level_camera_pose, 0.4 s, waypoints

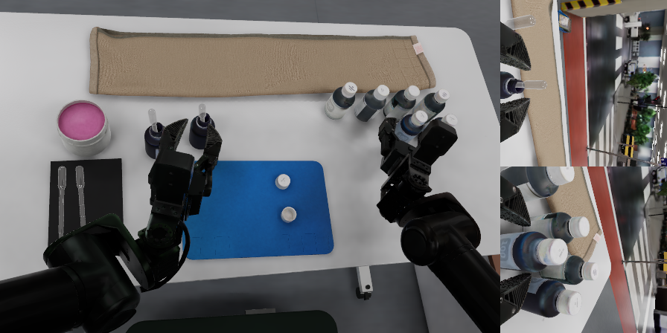R 504 810 455, 39 44 81, 90 1 -43, 60. L 37 703 359, 19 29 94, 98 -5 -18, 36. Camera 855, 17 91 38, 98 -18 0
R626703364539544581590501457060 L509676340519529594598495482036

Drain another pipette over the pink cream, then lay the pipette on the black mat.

R622697356539544581590501457060 L512679350520529594598494481036
